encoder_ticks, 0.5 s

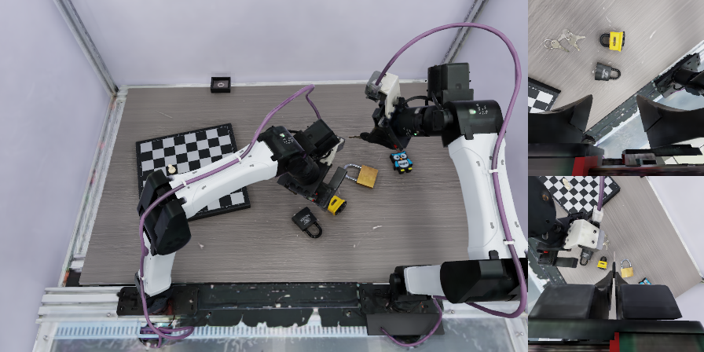R joints 2 76 91 -68 -38 -46, 291 -210 312, 45 63 -63, 85 -52 9, 5. L joints -59 112 106 -59 3 -23, 213 -84 172, 17 -38 -91, -61 -77 21, 82. Camera -172 12 953, 49 2 -87, 0 -100 -3
2066,2913,3083,1275,1615,1525,5,1377,3327,3254,1377,2080,1788,82

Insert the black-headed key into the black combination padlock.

2116,2978,3176,1158,1659,1341,0,1303,3526,3405,1142,1865,987,83
